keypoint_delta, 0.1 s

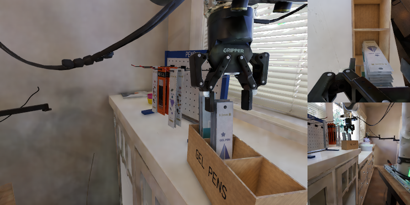R 138 94 296, 3 98 -18, -99 0 -14, 70. Camera 272, 0 27 96, 100 0 0

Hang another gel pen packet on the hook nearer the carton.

R504501496494500501503500500
